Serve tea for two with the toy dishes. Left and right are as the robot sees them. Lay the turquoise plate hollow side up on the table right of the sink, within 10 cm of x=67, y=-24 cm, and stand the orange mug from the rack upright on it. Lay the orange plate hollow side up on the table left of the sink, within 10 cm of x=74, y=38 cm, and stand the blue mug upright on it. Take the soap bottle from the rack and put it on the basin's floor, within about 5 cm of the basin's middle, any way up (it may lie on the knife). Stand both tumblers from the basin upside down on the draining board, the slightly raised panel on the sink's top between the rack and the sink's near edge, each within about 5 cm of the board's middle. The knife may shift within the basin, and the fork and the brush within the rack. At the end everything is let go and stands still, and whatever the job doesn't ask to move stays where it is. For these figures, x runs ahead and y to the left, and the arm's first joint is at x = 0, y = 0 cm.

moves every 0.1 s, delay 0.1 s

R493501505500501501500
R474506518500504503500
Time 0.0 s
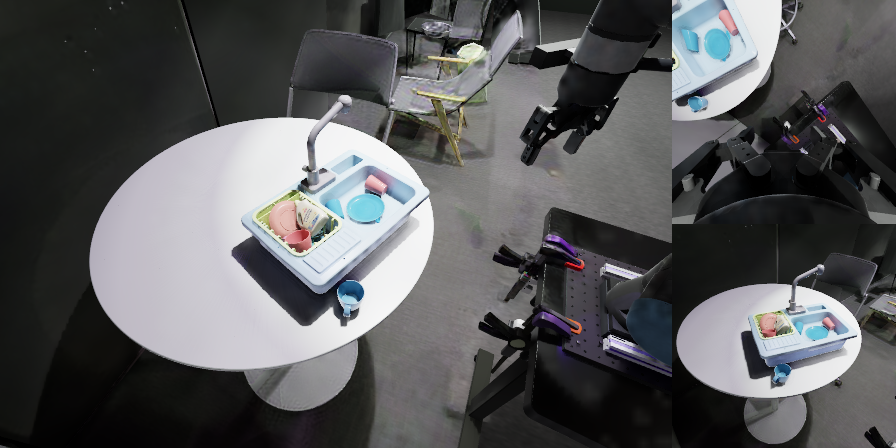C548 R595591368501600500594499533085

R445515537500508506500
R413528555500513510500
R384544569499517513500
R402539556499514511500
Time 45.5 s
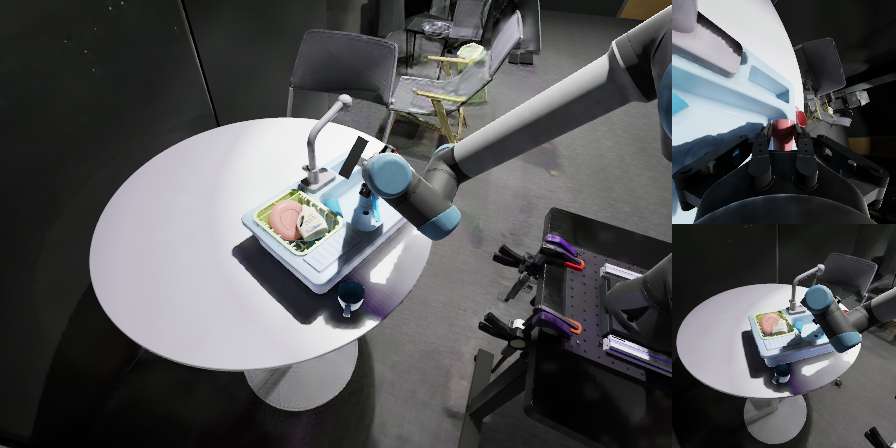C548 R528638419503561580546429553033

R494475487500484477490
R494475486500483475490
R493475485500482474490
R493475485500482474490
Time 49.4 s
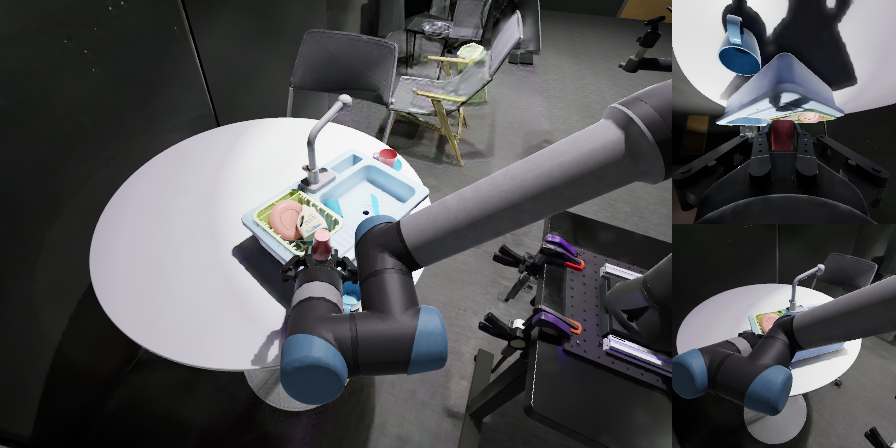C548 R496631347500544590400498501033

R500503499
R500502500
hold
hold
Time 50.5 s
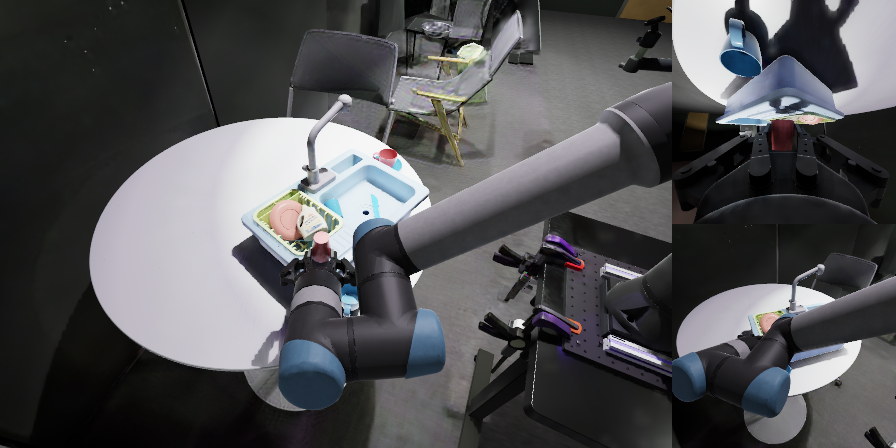C548 R496632347500543590400500500033

R499510498
R500509499
R500508499
R500507499
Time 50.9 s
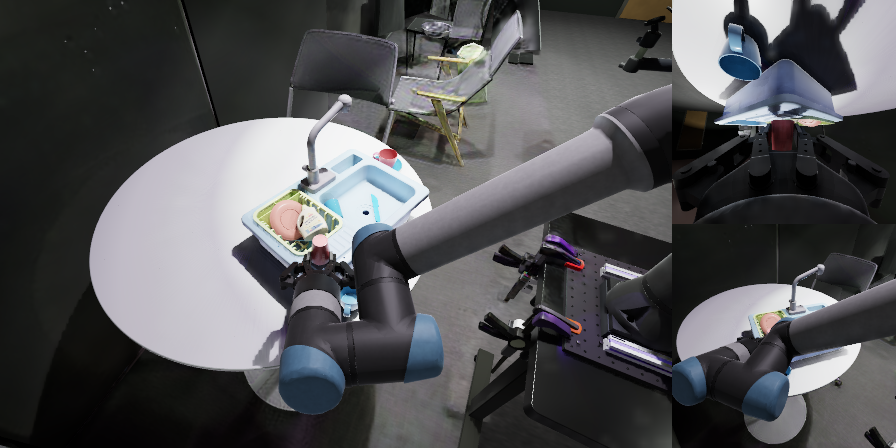C548 R496634347500542591400501499033

R501505499
R501504499
R501503499500500499520
R501503499500500499520
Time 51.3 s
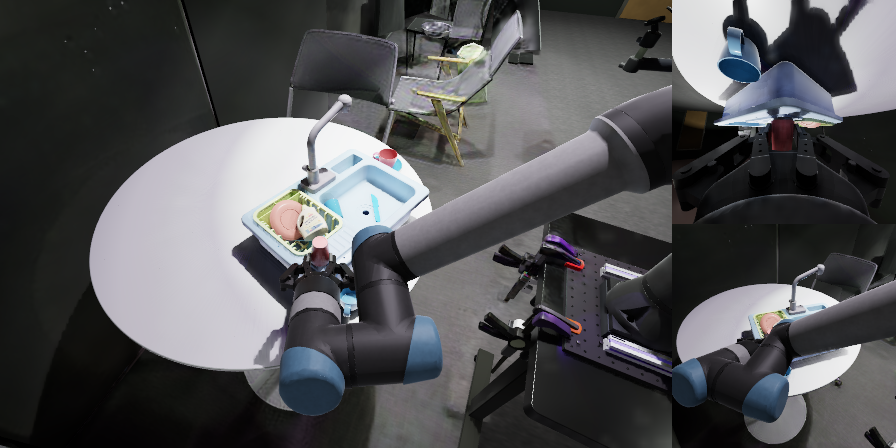C548 R495635347500542591400501499033

R501502499500500499520
R501502499500500500520
R500501499500500500514
hold
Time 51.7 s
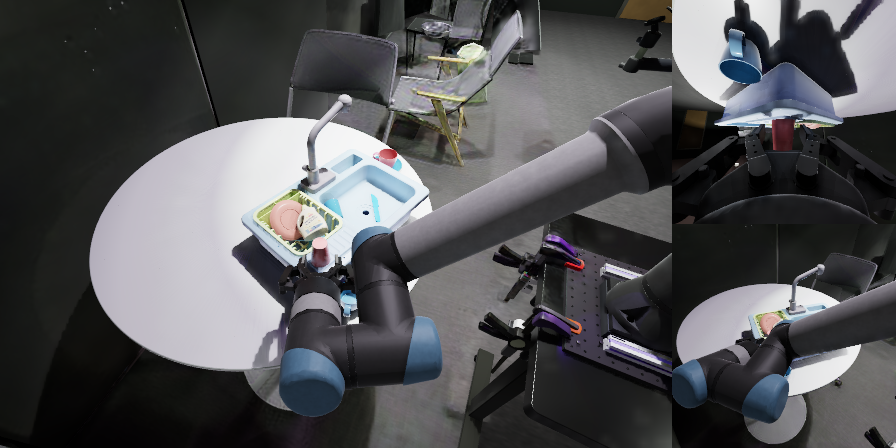C548 R496635346500542591400501499053

R500498495
R500495489
R500492485
R500489481
R499487479
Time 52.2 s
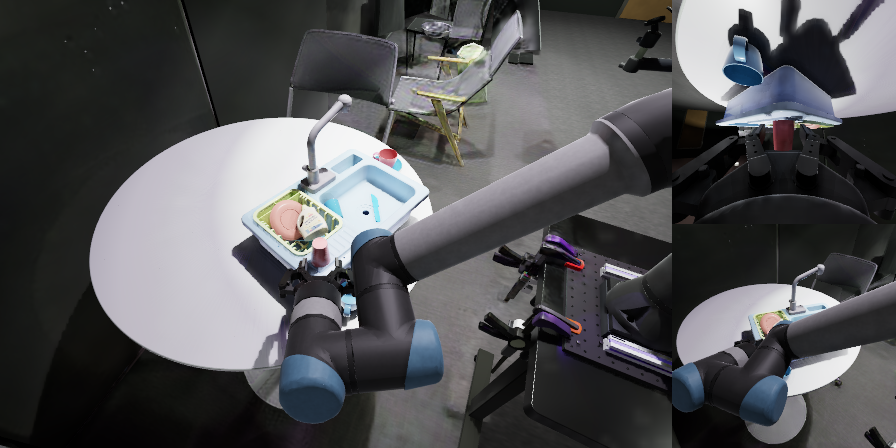C548 R496636344500542591400502499053

R499487481
R499482484
R499479488
R499475491
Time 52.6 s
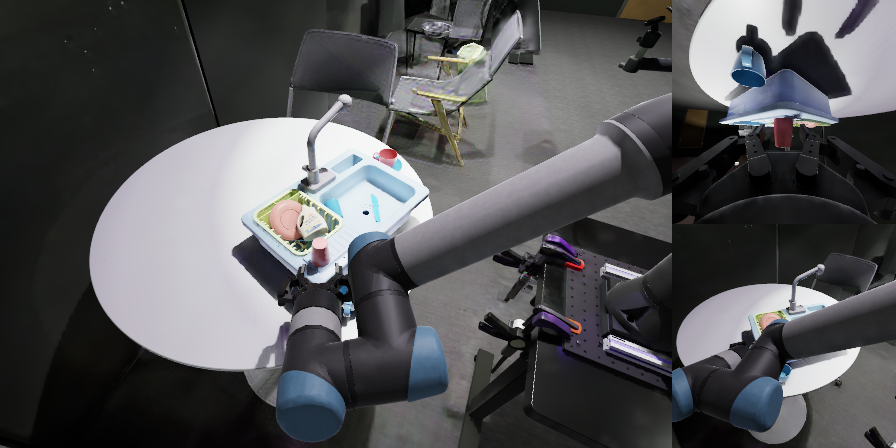C548 R496634340500542591400502499053

R499472493
R499474495
R499475500494496504500
R500476504488492508500
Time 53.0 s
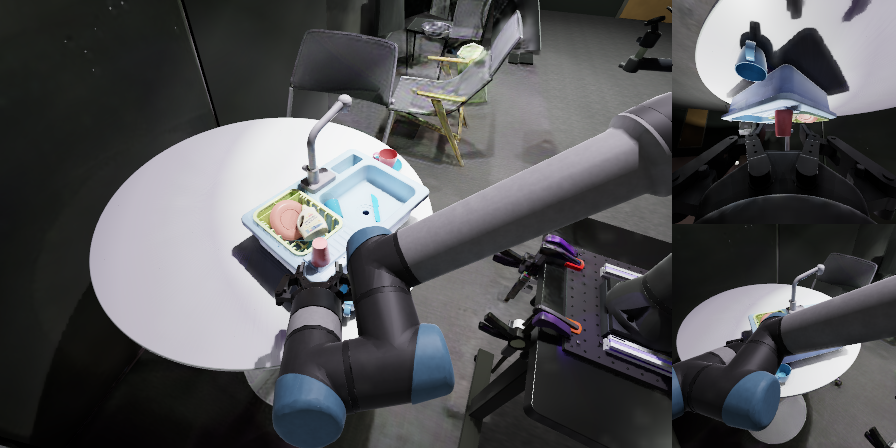C548 R496629338500542591400502499053

R501477508483489511500
R501477511480486513500
R501477513479485514500
R501476514478484515500
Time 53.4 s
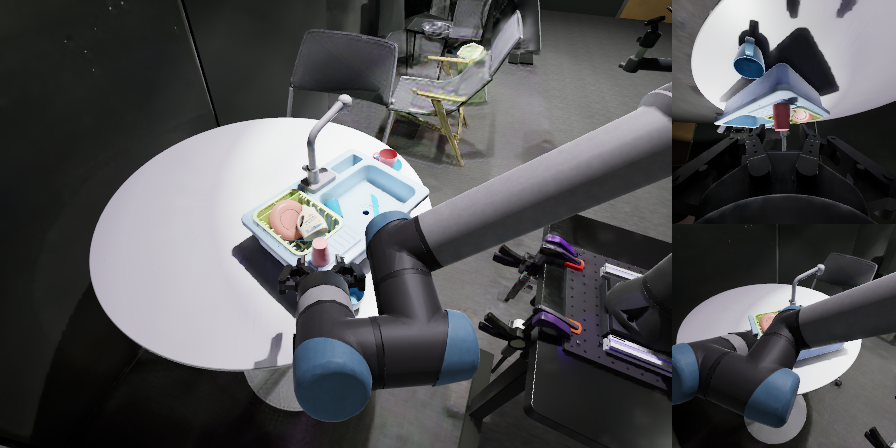C548 R496625339490553584400495492053

R501476514478484515500
R502476514478484515500
R502476514478483516500
R502476514478483516500
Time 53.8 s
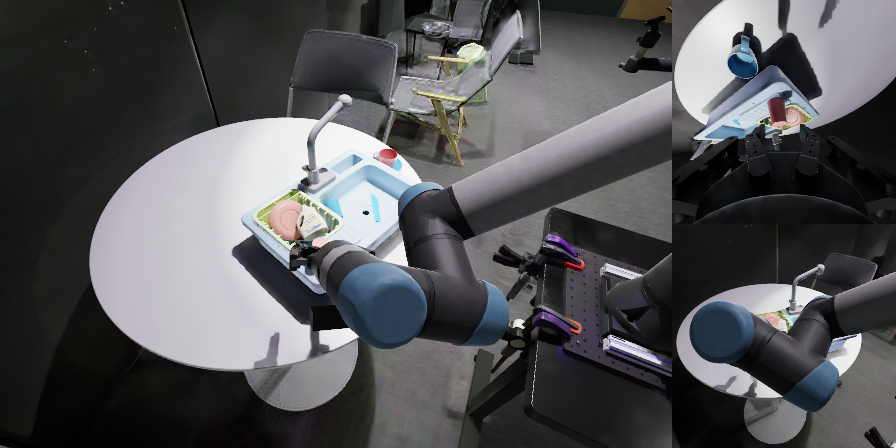C548 R496621342473565571404481481053

R502476514477483516500
R502475513477484515500
R502475513478484515490
R503475513478484515490
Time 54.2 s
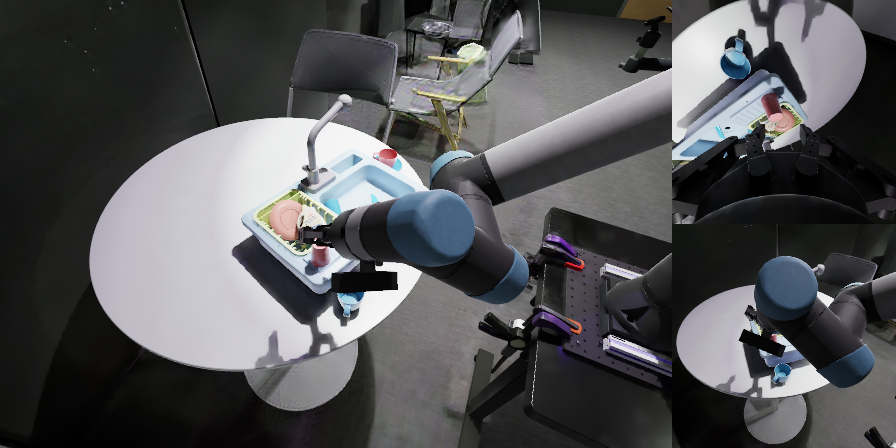C548 R497616345456573552410465474053

R502480510484488512490
R502484507489492508490
R501489504494495505500
R501492503497498503500
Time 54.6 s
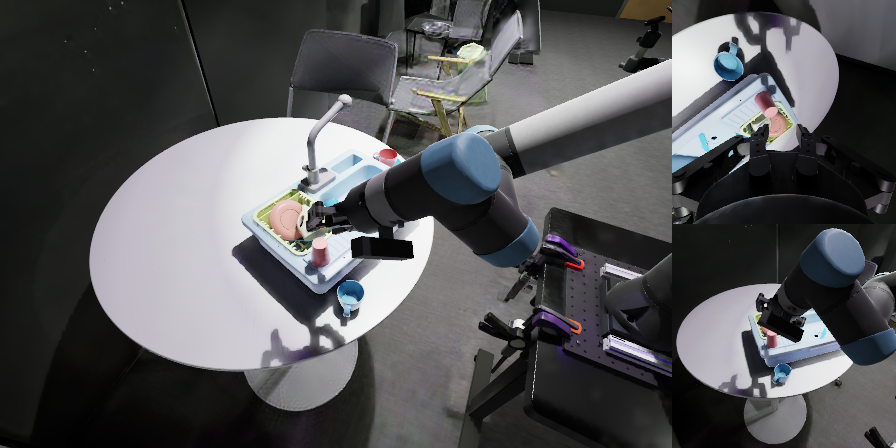C548 R497612347445575536417453471043

R501494502
R501494502
R500495502
R500496501
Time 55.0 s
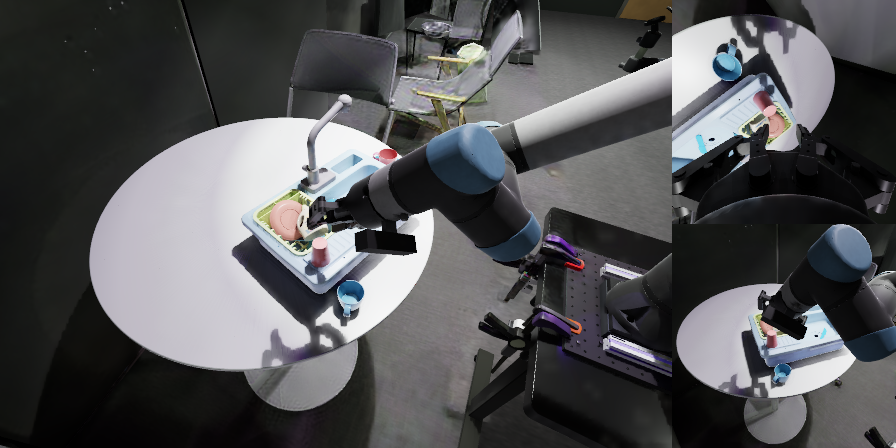C548 R497611348443575534418451471043

R500498501
hold
hold
hold
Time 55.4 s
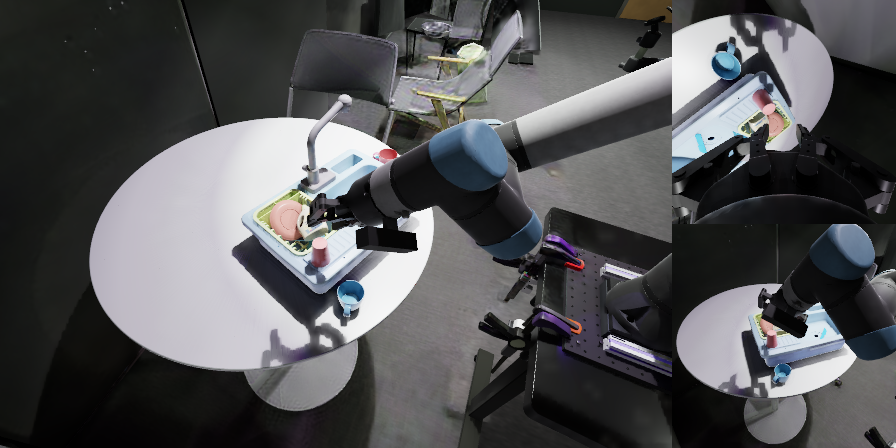C548 R497610348442574534418450471043

hold
R501510514
R505530549
R514556593
R514552586
R526566611
R523551584
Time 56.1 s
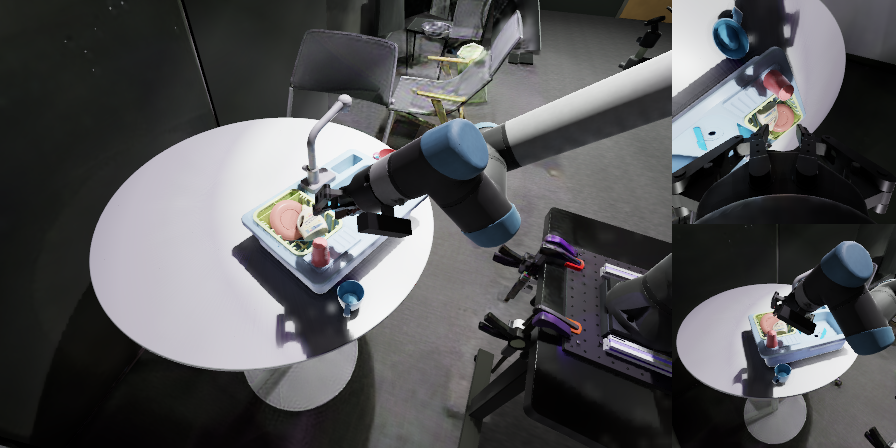C548 R499619364442574534418450471043

R532555592
R532548579
R525537559
R518525539
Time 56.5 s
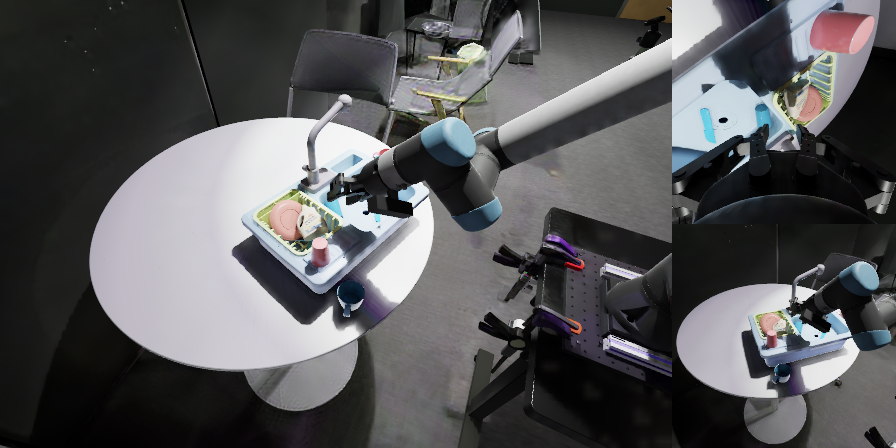C548 R506631386442574534418450471043

R510516521
R505509510
R503506504
R501505501
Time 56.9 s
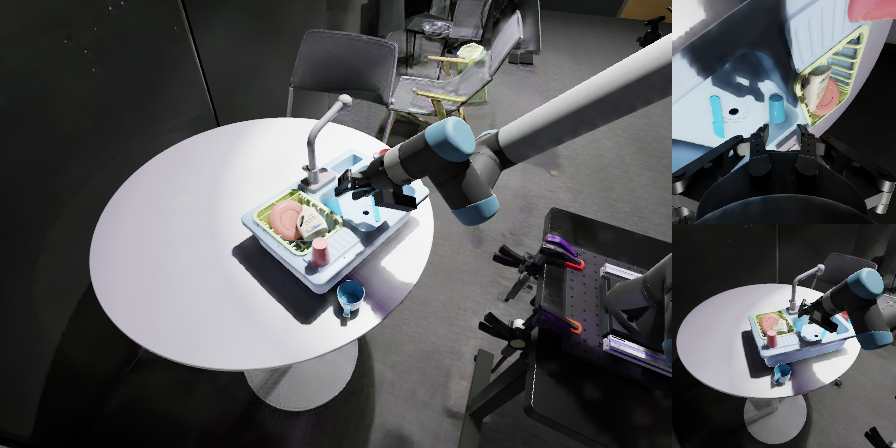C548 R509635393442574534418450471043

R501504500
R500503499
hold
hold
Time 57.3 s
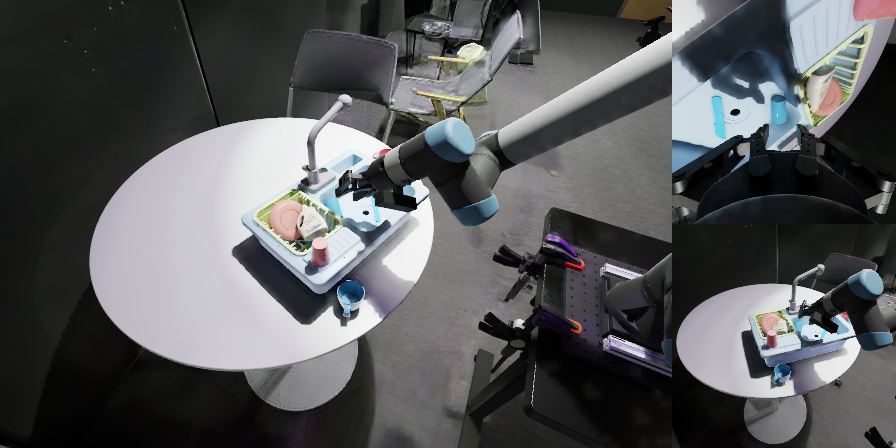C548 R510636393443574534418450471043

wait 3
R498505501
R496510503500499502500
R495515504
R493517505499499503500
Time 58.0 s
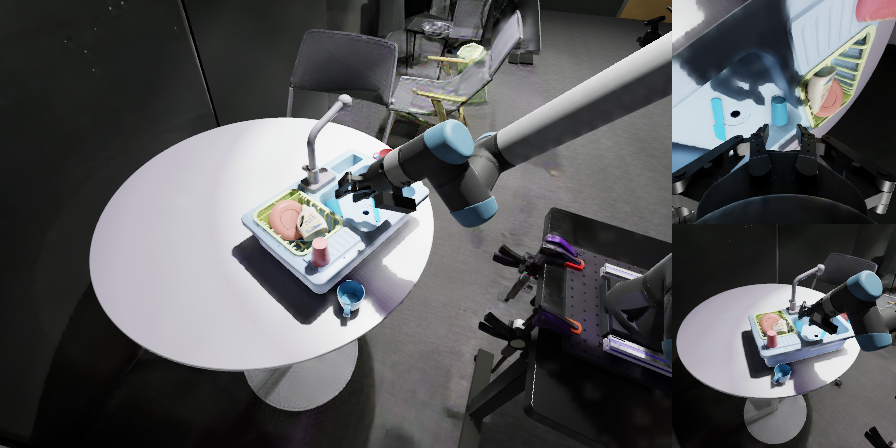C548 R509638393442574534418450471043

R493517506499499503500
R494517506499500503500
R494515506499500503500
R495514506
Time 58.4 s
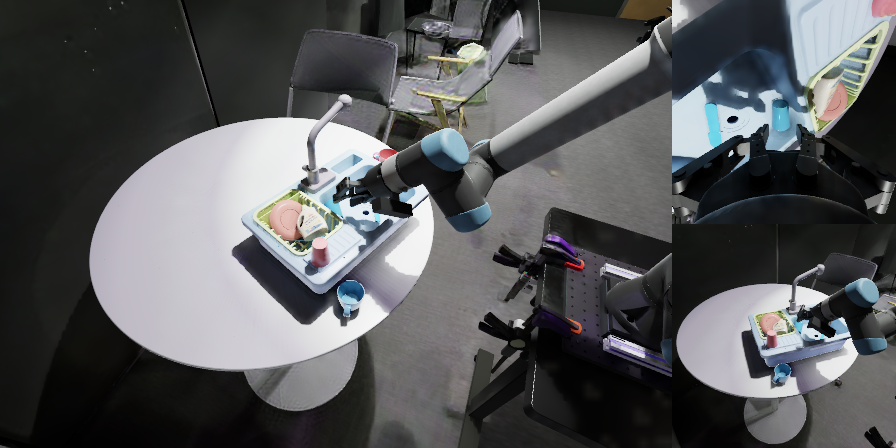C548 R508642394441573533420448471043

R495512506
R496510505500500502500
R495508505
R495507505
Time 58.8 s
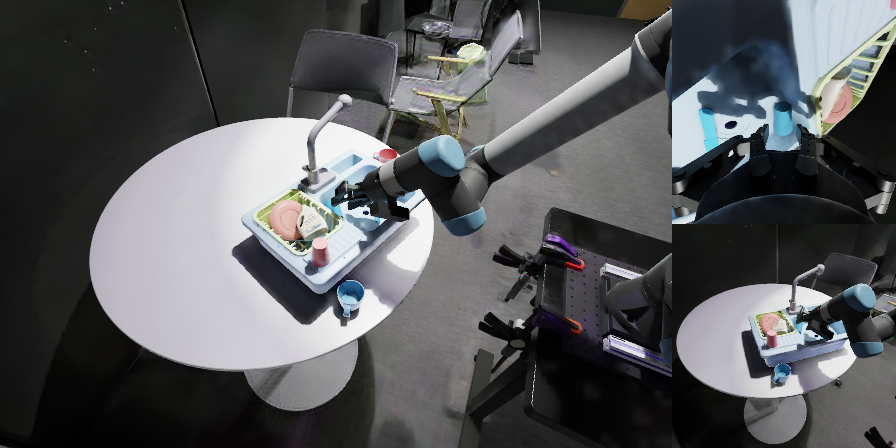C548 R507645395439573532421447471043

R494506505
R494505505
R494504505
R495504504
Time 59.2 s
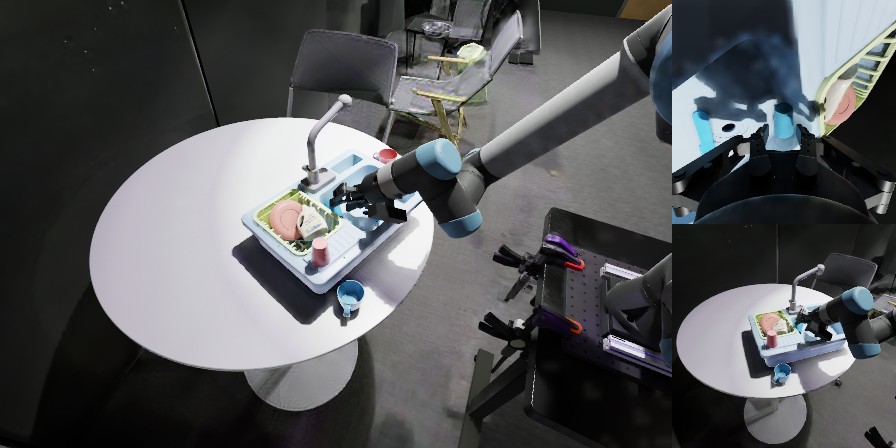C548 R506647396439572532421446471043

R495503504
R495503504
R496503504
R496502503
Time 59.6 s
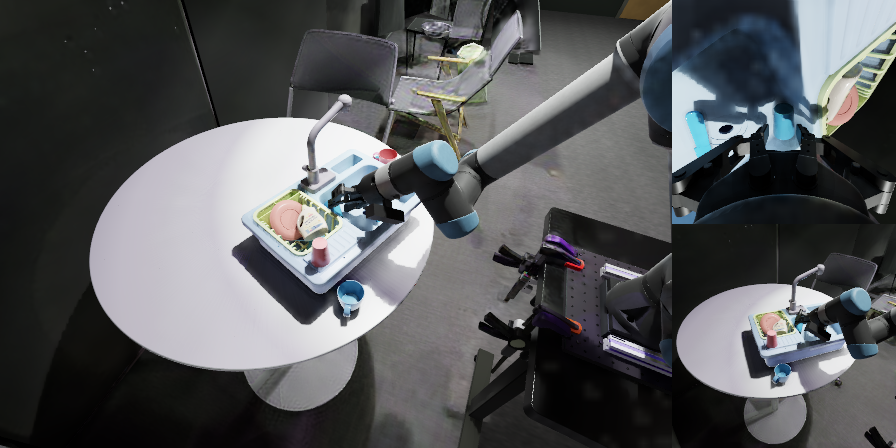C548 R505648396439572532421446471043

R496502503
R496502503
R496502503
R496502502
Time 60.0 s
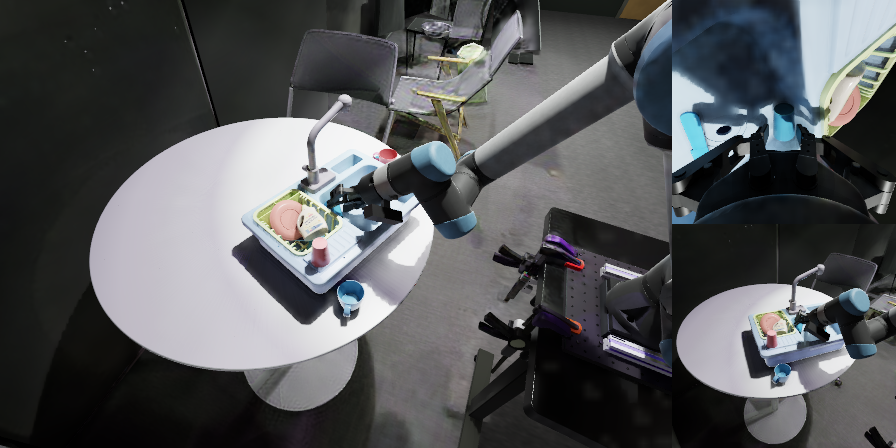C548 R504649397439572532421446471043

R496502502
R496502502
R496502502
R497502502
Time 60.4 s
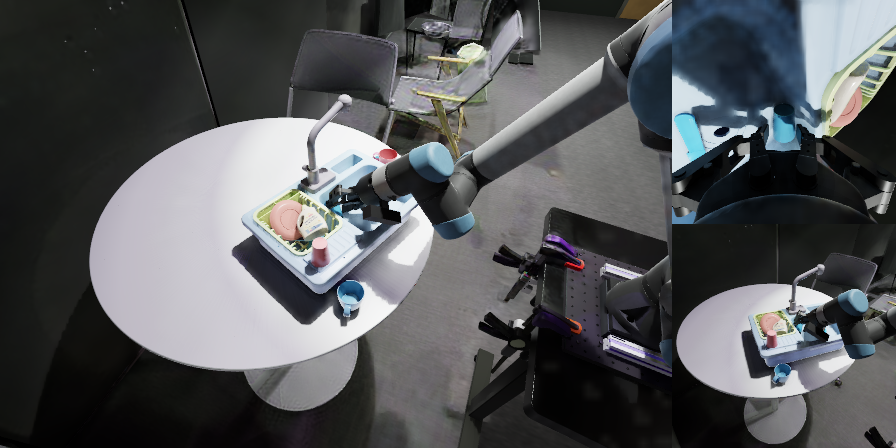C548 R503650397439572532421446471043

R497501502
R498501502
R498501502
R498500501
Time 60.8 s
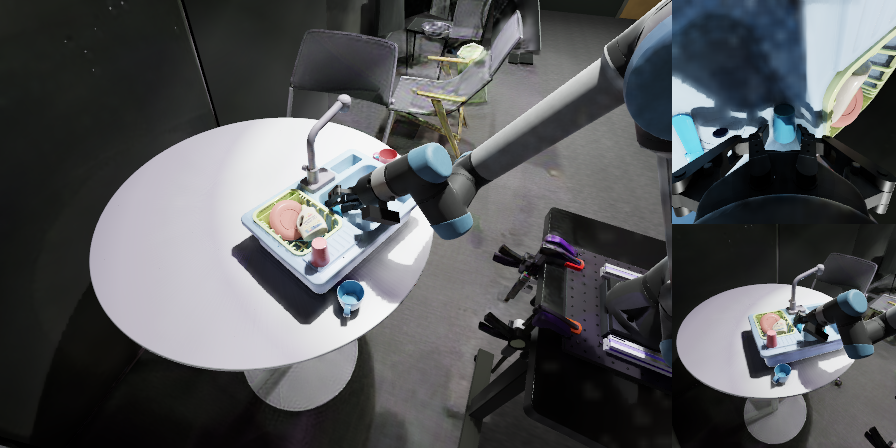C548 R503650397439572532421446471043

R499500501
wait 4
R500500500500500500460
R500500500500500500460
R500500500500500500460
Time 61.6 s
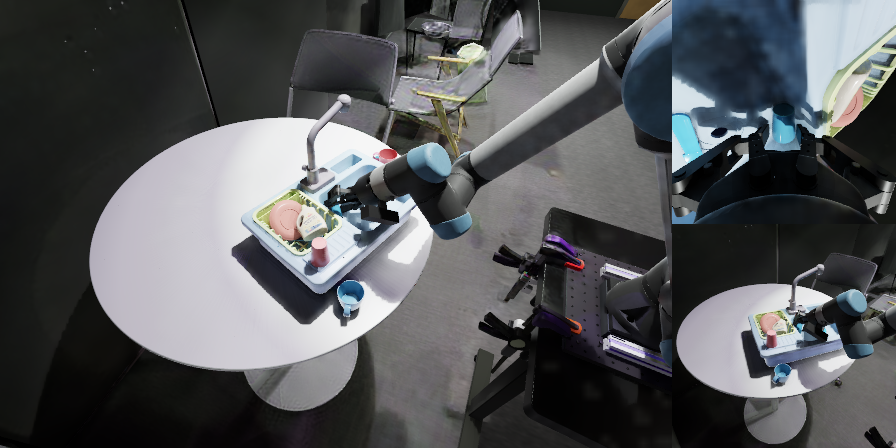C548 R502650398439572532421446471043

hold
R501501500500500500466
R501501500500500500466
R501501500500500500466
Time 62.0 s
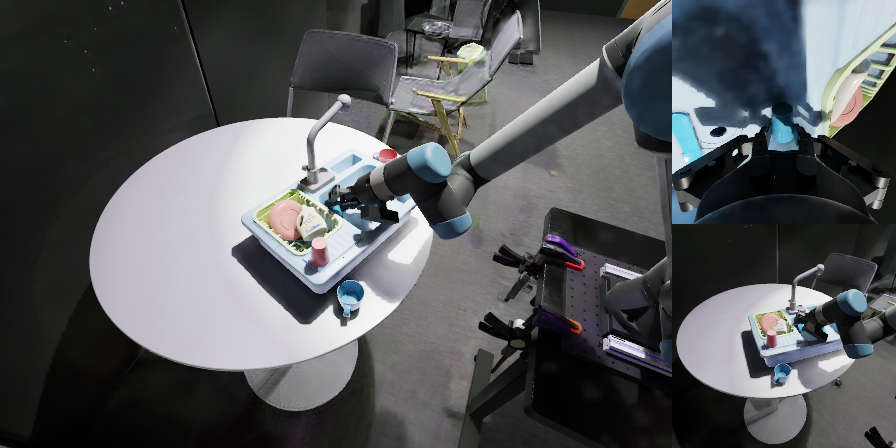C548 R502650398438572533421446471035

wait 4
R501496500
R501490500
R501484500
R500482500
R500478500
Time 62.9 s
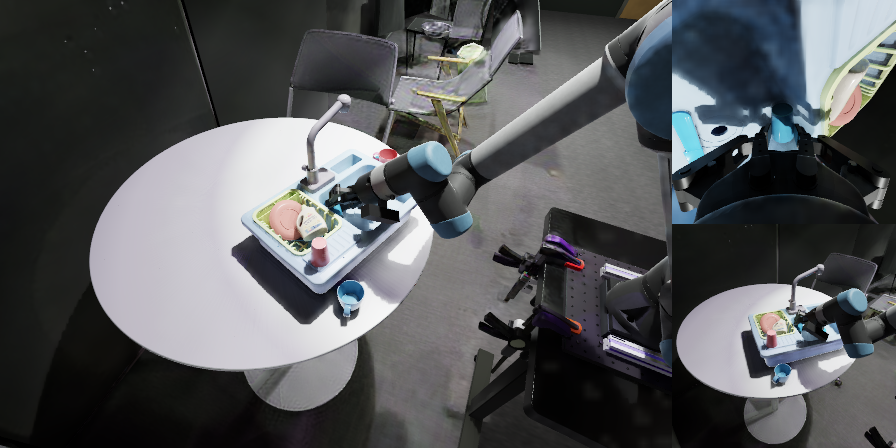C548 R503649398439572532421446471035

R499475500
R499472501
R499470501
R498469501
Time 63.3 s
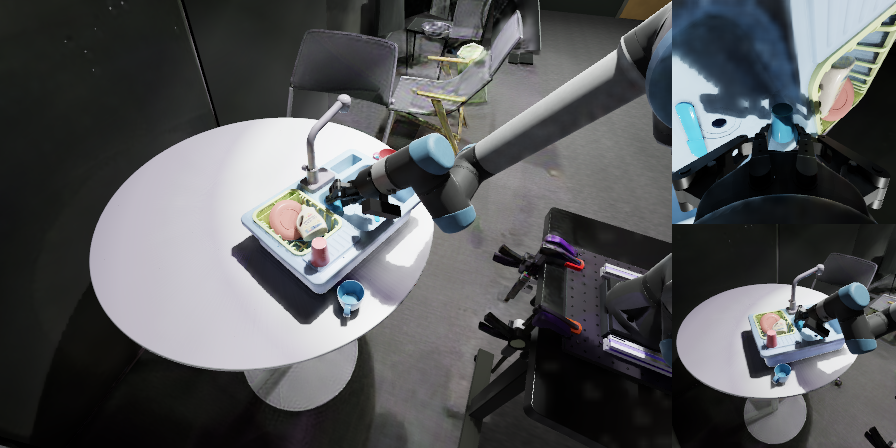C548 R503645397439572532421446471035

R498469501
R498469501493501500490
R498470500486502500490
R498470500479503500490
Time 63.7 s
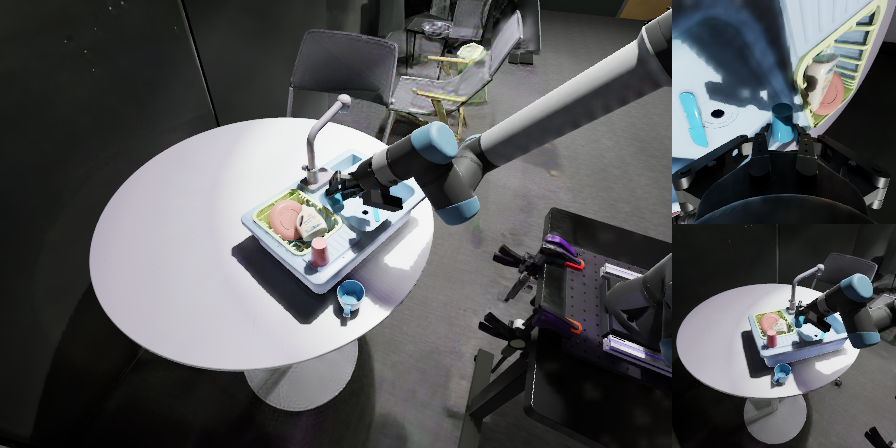C548 R503639397439573531421446472035

R499469500475503500490
R499469499472504500490
R499468499471504500490
R499468499471504500490
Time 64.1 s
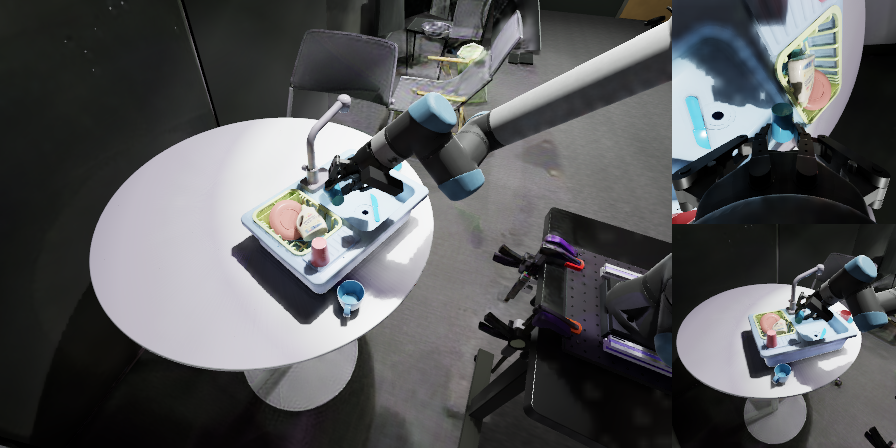C548 R503634397441579517419443485035

R499467499471504500490
R499467499471504500490
R499467499471505500490
R499467500471505500490
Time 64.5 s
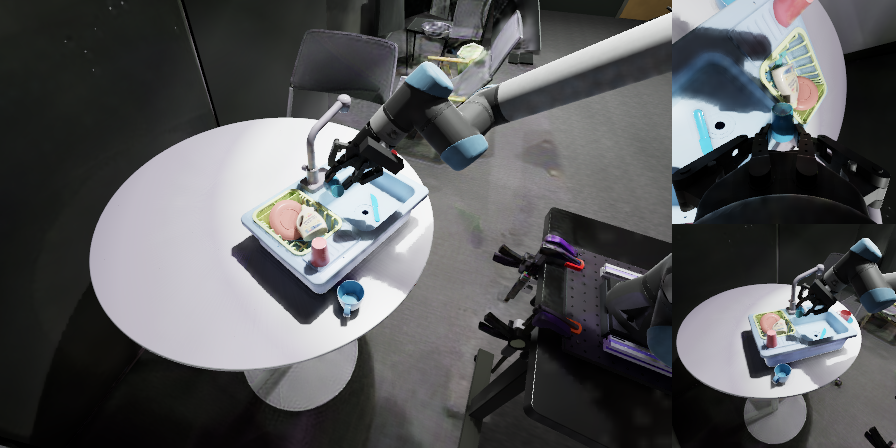C548 R503629397442581499419442502034

R498467500471505500490
R498467500471505500490
R498467499470504500490
R499473500478503500490
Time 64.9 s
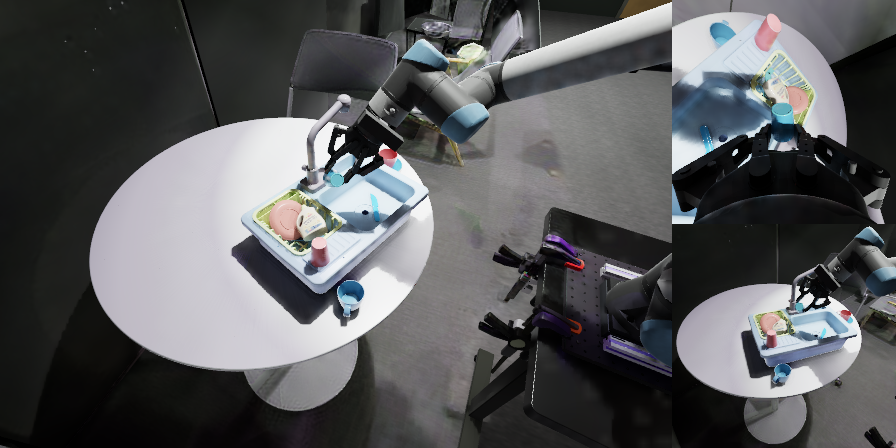C548 R503623396442580481418446520034

R499479500485502500490
R499486501492501500490
R499490501496501500490
R499493501
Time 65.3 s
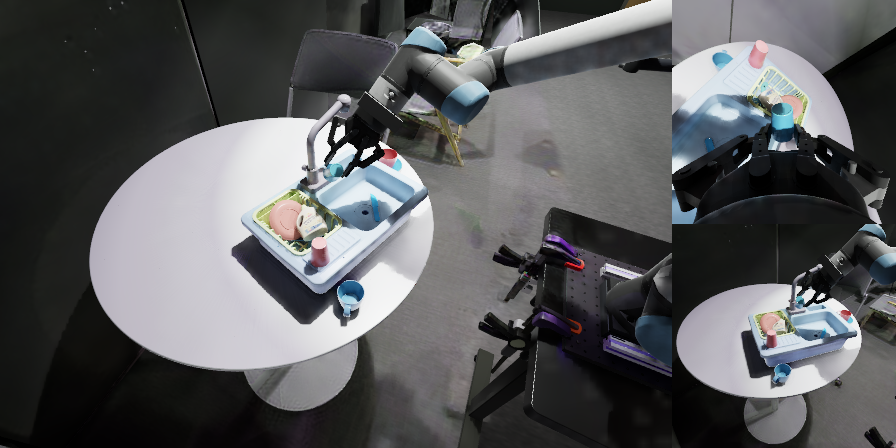C548 R503618396442576471419450530034

R499494501
R499495501
R499496501
R499497501
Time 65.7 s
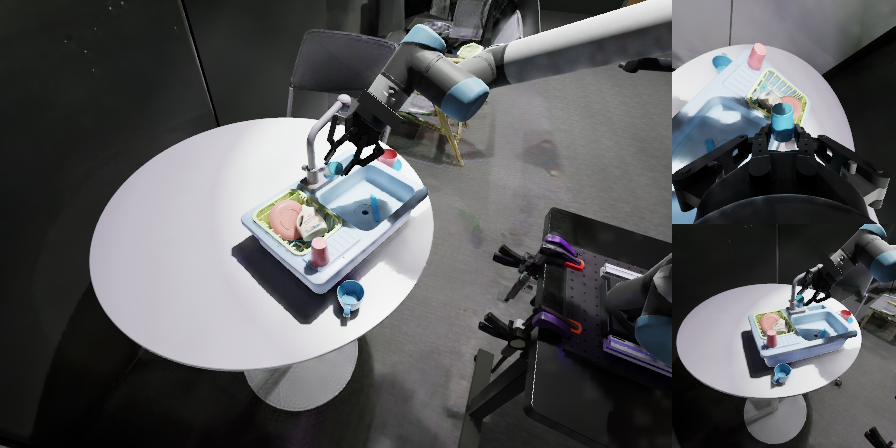C548 R503617396442576470419451531034

R500498500
hold
hold
hold
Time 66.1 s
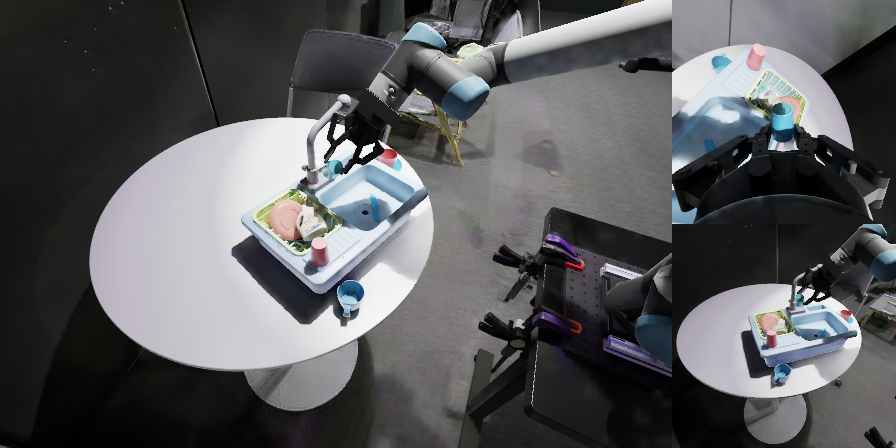C548 R502617396442576470419450531034

hold
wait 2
R501507492495502500490
R504519473482506498490
R508533447465512496490
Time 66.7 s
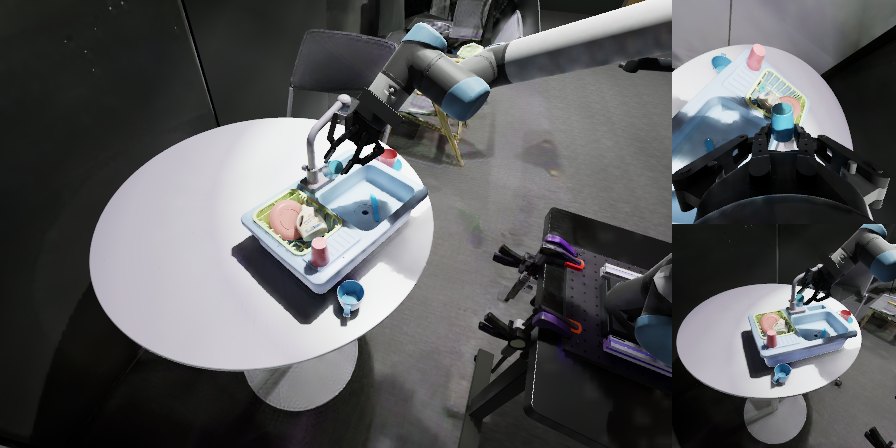C548 R503617396442575470419450532034

R514544423448518492490
R519547408437522489490
R522542408435522487490
R520532424445518488490
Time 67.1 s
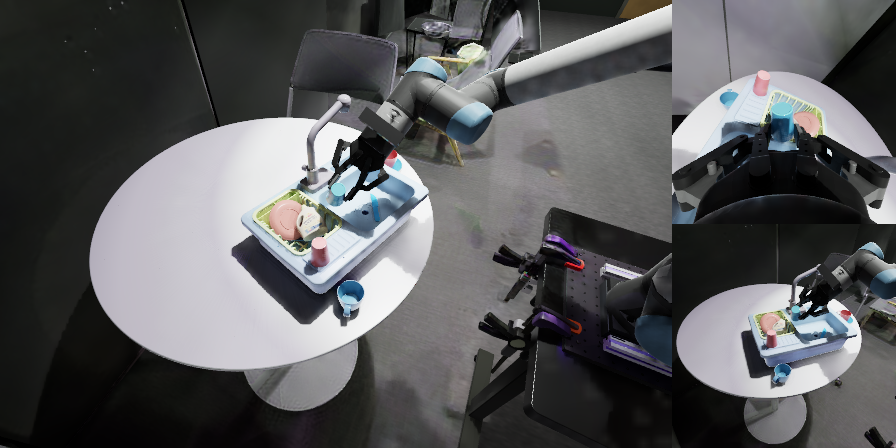C548 R505626380440564452423470556034

R514521448461512491490
R509512469476507494490
R504507483487504496490
R502505491494502498490
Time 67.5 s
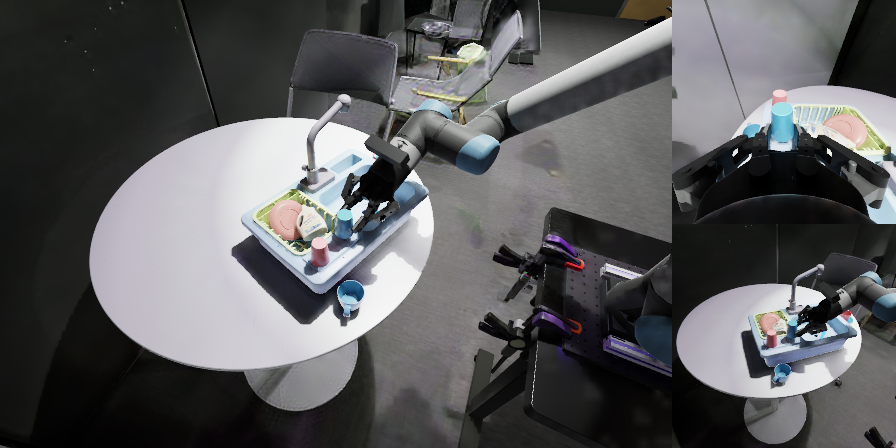C548 R509631366438548438430500571034

R501504495497501499490
R500503497
R500503498
R499502499
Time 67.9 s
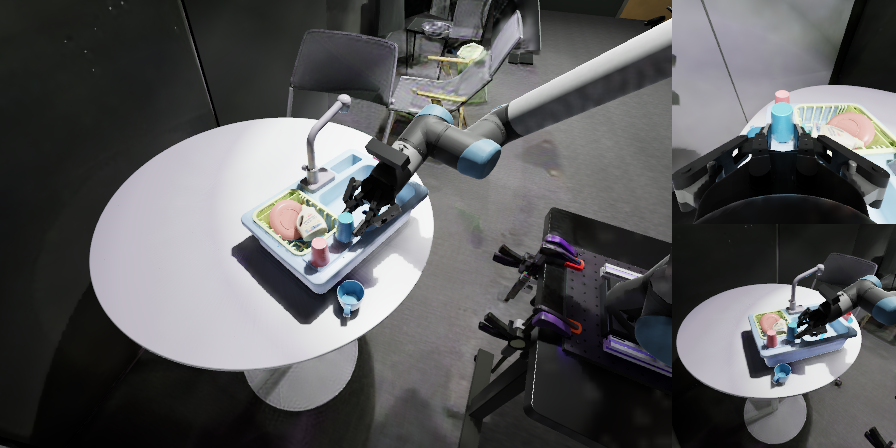C548 R510632364437546438431503572034

hold
hold
hold
hold
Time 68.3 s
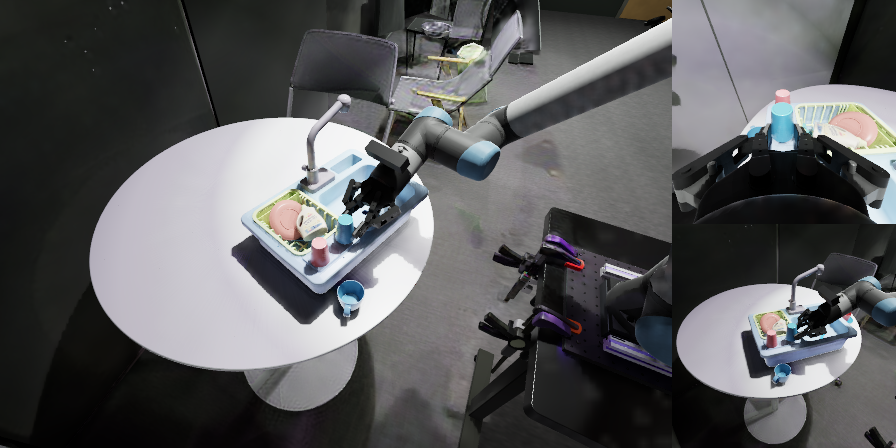C548 R510632364437546437431504572034

R500499502
R500499502
hold
R500502500
R500505499501499501490
R500509498
R500512498
R500512498
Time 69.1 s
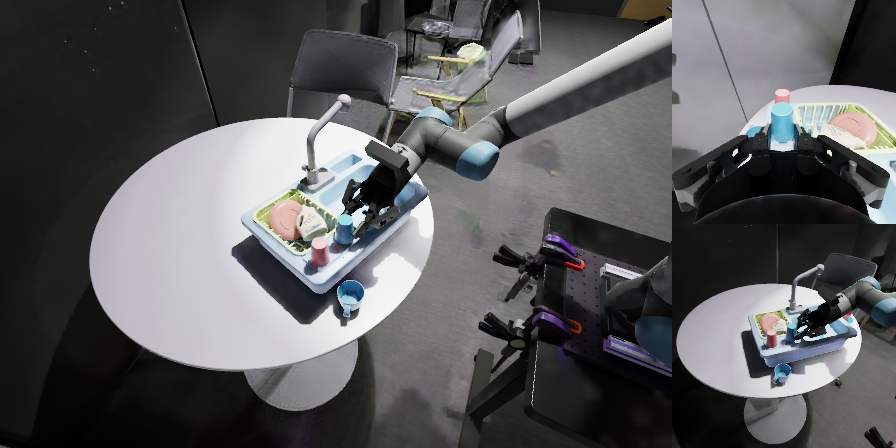C548 R509633364437546437430503572034

R500510498
R500508498
R501507498
R501505498
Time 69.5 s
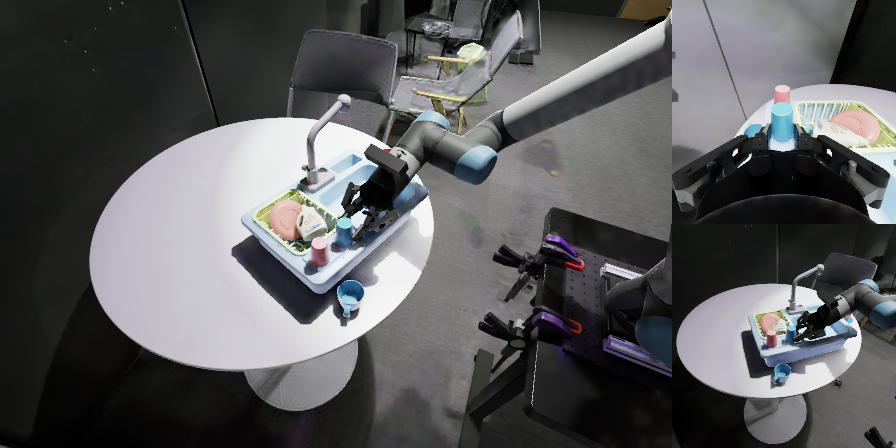C548 R509635364437546437430502571034

R501504498
R501503498499500500519
R501503498499500500519
R501502499499500500519
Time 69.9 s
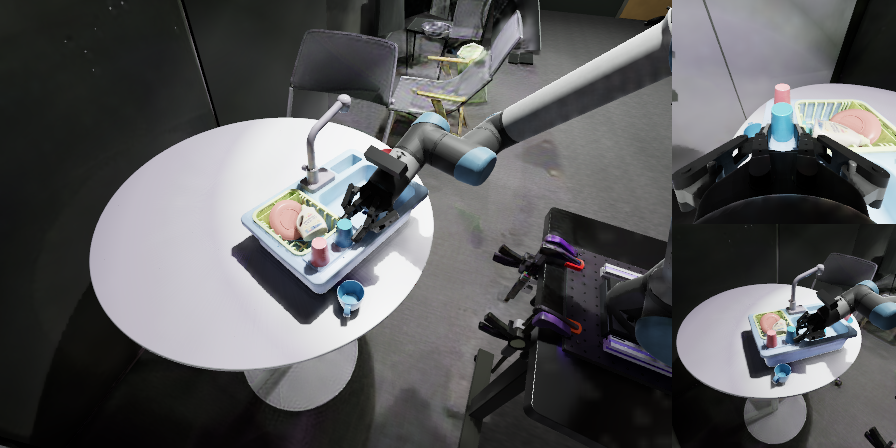C548 R509636364437546437430502571034

R501502499500500500519
R501501500500500500513
R500501500
R504497504
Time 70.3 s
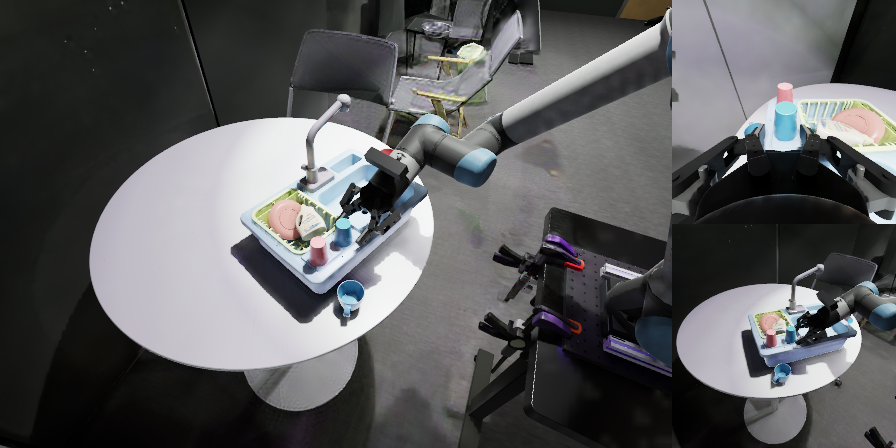C548 R509637363437546437430502571053

R507495508
R511492512
R513489515
R515487516
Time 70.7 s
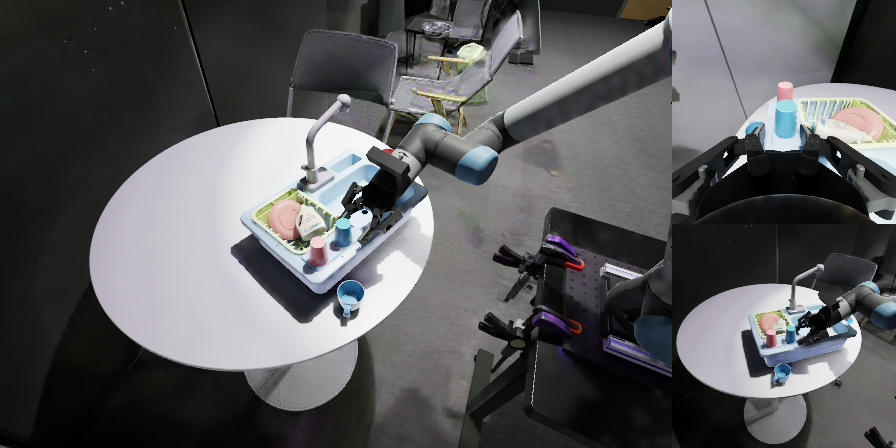C548 R511636364438546437430503571053

R514488515
R511484512
R509481510
R507477508
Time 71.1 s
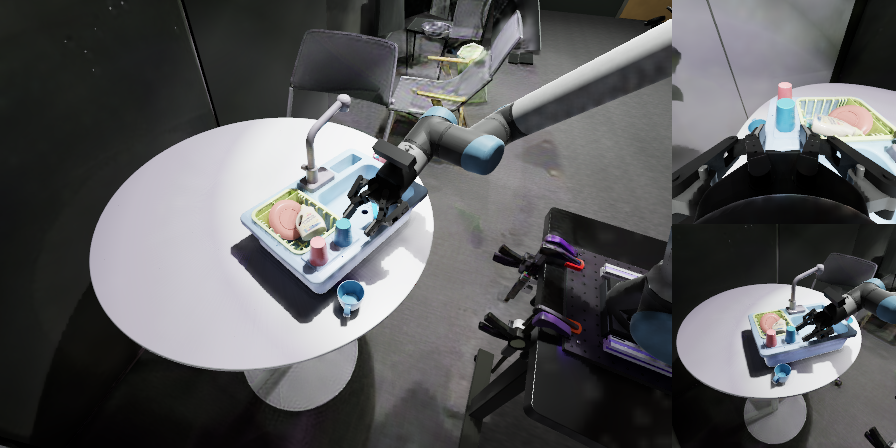C548 R514634368438546437430503571053

R505474507
R504476506
R502476505505496498500
R502477504509492496500
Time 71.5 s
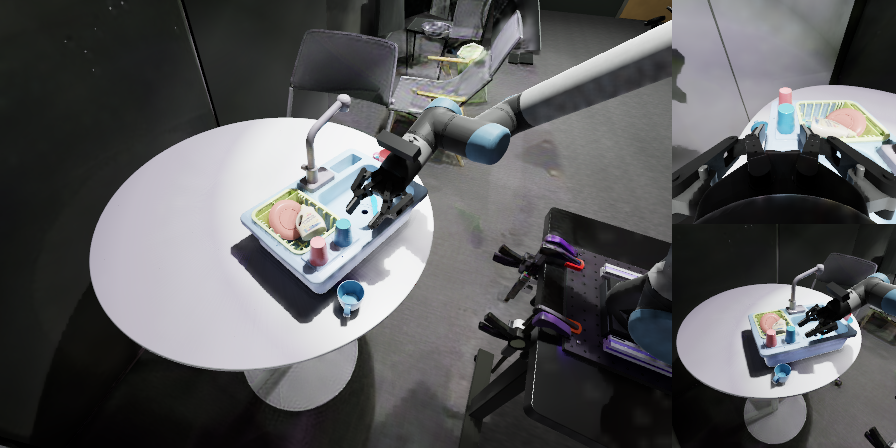C548 R516630369438546437430503571053

R501477503513488494500
R501477502516486493500
R501476501517484492500
R501476501518483491500
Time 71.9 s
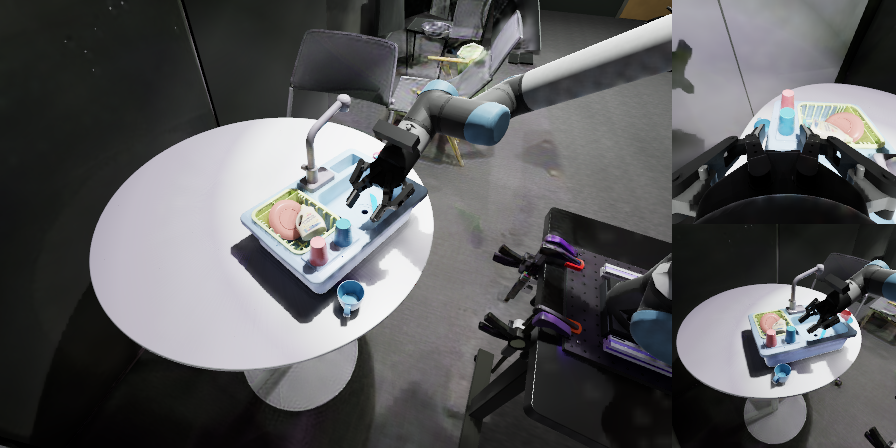C548 R516626369444552436425501566053

R501475501518482491513
R501474501519482490513
R501478501515486493513
R501483501511490495513
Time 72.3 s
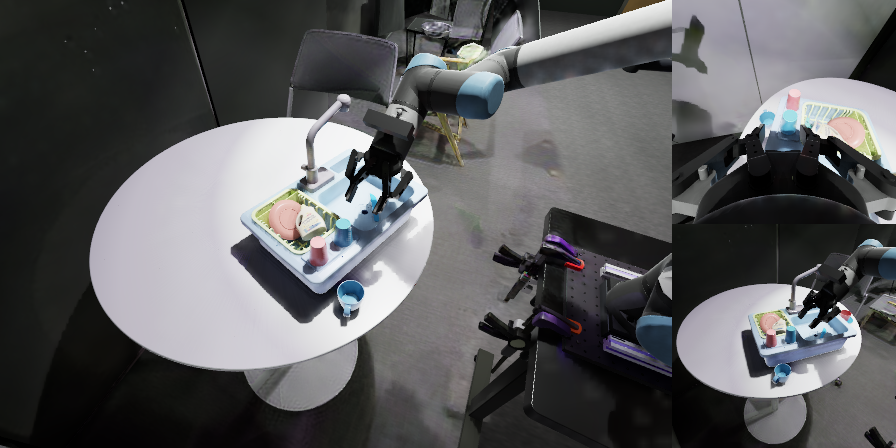C548 R516621370459567438416498554060

R500488501506494498500
R500491501504497499500
R500493501
R500494500
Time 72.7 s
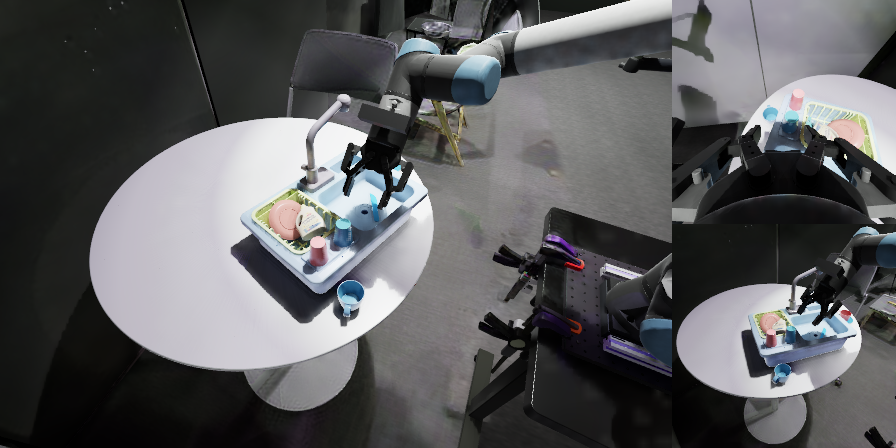C548 R517619370466572440412498548066

R500495500
R499496500
R499497500
hold
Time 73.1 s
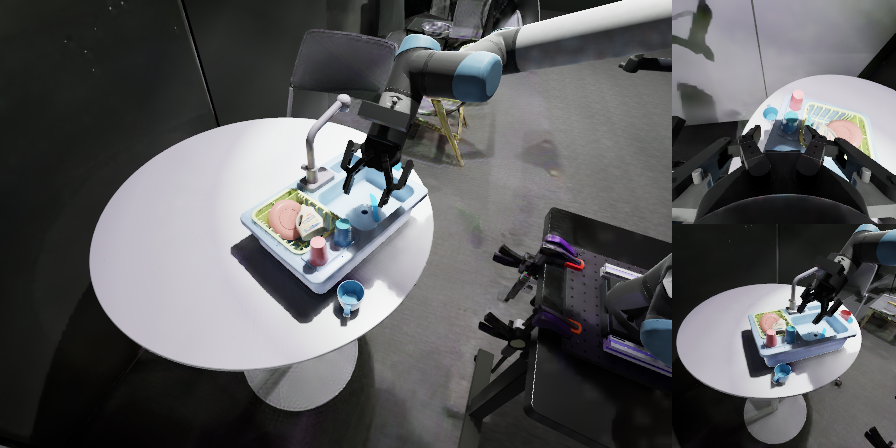C548 R517617370466573441412497547066

hold
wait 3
R499503500500499499500
R496508501504495498500
R491515502509489495500
